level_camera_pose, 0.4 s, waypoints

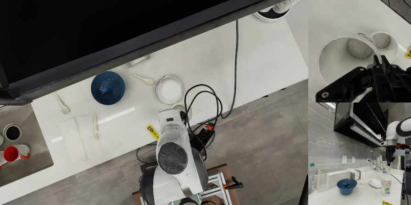R 84 758 -48, 12 97 19, -51 23 -83, 6. Camera 1013, 0 100 4, 100 0 0
R521690238512597519449523417006

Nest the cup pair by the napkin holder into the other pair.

R516690233511598516447519417006
